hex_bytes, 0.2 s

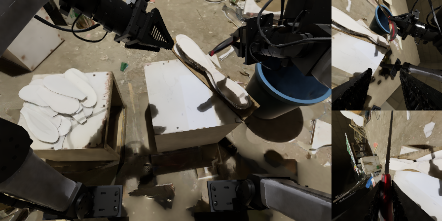R 196 346 363, -27 64 72, 20 77 -61, 22. L -5 290 282, 79 62 -5, 50 -69 -52, 60. Camera 545, 1 92 39, 100 -2 0

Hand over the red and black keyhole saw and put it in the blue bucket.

9257C47F77B786491BFFF80E7F98018008008005D8
